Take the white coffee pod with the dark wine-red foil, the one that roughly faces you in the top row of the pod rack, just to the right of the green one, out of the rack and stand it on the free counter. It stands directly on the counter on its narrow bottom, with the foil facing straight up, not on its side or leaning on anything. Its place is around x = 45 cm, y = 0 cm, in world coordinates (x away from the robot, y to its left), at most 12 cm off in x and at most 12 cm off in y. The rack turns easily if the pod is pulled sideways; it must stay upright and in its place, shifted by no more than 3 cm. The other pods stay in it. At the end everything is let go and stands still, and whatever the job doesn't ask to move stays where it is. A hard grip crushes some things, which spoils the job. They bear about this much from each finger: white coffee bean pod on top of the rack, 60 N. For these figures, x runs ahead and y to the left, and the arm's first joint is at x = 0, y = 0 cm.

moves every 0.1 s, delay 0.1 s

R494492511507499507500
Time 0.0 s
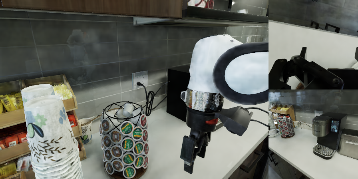C519 R539589332493599486432485428088e638494271

R488484523513497514500
R484476532519496521500
R486471535523495524500
R486469536524494526500
R486469534524494526500
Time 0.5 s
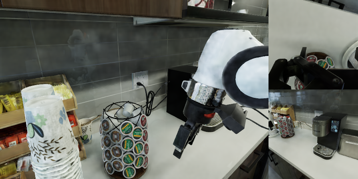C519 R532583343473596505437486423088e641495268

R484471533524494526500
R482474533523494526500
R479477533523494526500
R476480534523493526500
R475487531521494523500
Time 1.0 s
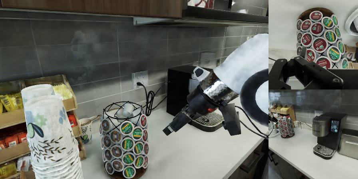C519 R523571358442575530446492416088e648496270

R473494529519495519500
R476501522515496514500
R479504517512497510500
R486504511508498505500
R492501507505498502500
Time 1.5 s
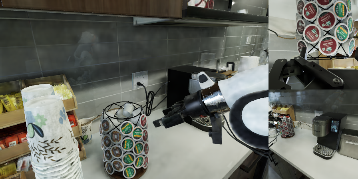C519 R515569366425552540451497413088e648495293

R496498504503499501500
R498495504503499500500
R498495504
R498495503
R498496503
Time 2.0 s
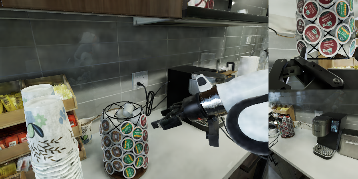C519 R514569367424551541452499412088e647495298

R498497503
R499498503
R499499502
hold
hold
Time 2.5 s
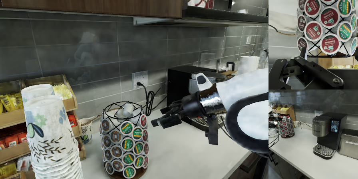C519 R514568368424550542452500412088e647495298

hold
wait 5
R492504501499499500476
R484508503499498500476
R478510506500498500479
R477509508500499501489
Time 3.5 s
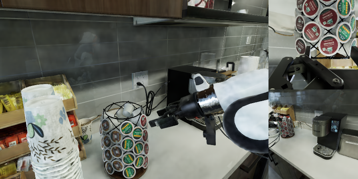C519 R512570368423551540454500411071e645495300

R479507508
R485504506
R488502505
R490501505
R490501504
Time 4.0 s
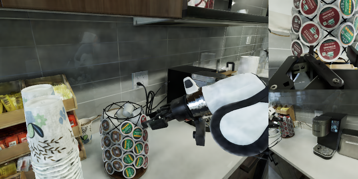C519 R506572370423550539456501410064e638494306

R490502504
R490502504
R490502504
R493501503
R496500501
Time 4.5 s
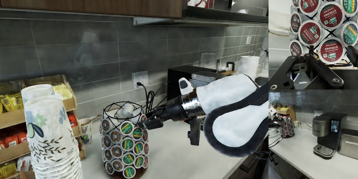C519 R502573372423550539456502410064e634494308

R498500500
hold
hold
hold
hold
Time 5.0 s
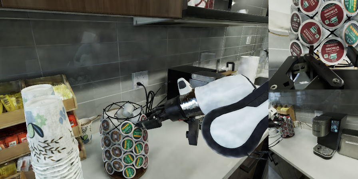C519 R502573373423550539455501411064e633494308

hold
hold
hold
hold
hold
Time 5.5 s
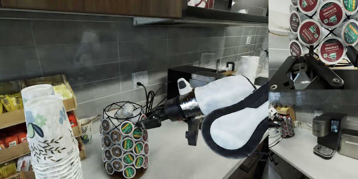C519 R502573373423550540454500411064e633494308

R501500499500499500460
R501500499500499500460
R501500499500500500460
R501500499499500500460
R501500499499500500460
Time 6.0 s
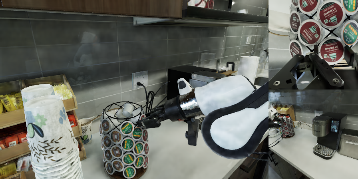C519 R502573373423550540454500411050e633494308

R501500499499500500460
R501500499499500500460
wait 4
R505499496
R509497494
R519494490
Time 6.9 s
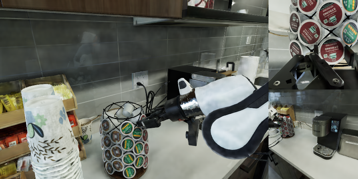C519 R502573372423550540454499411050e635494307

R528492486
R548494485497500494490
R564496484494500489490
R575506493489502482490e549506408
R582517501485504476490e531508402
